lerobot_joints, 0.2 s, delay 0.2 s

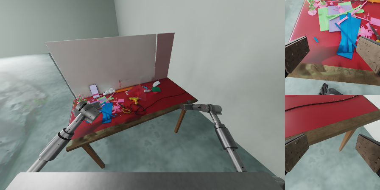R joints 113 -101 -68 -77 10 50 -6, 730 -398 89, 73 1 -68, 1 -100 0, 78. L joints 70 107 -72 -107 26 98 -58, 572 384 204, 57 31 -76, 49 -87 1, 78. Torso joints 255. Base. Camera 80 -1 754, 78 1 -63, 0 -100 -1
{"right_j1.pos": 113.3, "right_j2.pos": -100.8, "right_j3.pos": -67.8, "right_j4.pos": -77.1, "right_j5.pos": 10.3, "right_j6.pos": 50.3, "right_j7.pos": -5.5, "right_grip.pos": 100, "left_j1.pos": 70.0, "left_j2.pos": 107.5, "left_j3.pos": -72.4, "left_j4.pos": -106.6, "left_j5.pos": 26.2, "left_j6.pos": 98.1, "left_j7.pos": -58.1, "left_grip.pos": 100, "t1.pos": 255.0, "forward.pos": 0.0, "left.pos": 0.0, "turn_left.pos": 0.0}

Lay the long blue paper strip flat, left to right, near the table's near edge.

{"right_j1.pos": 113.3, "right_j2.pos": -100.8, "right_j3.pos": -67.8, "right_j4.pos": -77.1, "right_j5.pos": 10.3, "right_j6.pos": 50.3, "right_j7.pos": -5.5, "right_grip.pos": 100, "left_j1.pos": 70.0, "left_j2.pos": 107.5, "left_j3.pos": -72.4, "left_j4.pos": -106.7, "left_j5.pos": 26.2, "left_j6.pos": 98.1, "left_j7.pos": -58.1, "left_grip.pos": 100, "t1.pos": 255.0, "forward.pos": 20.0, "left.pos": -3.4, "turn_left.pos": -1.9}
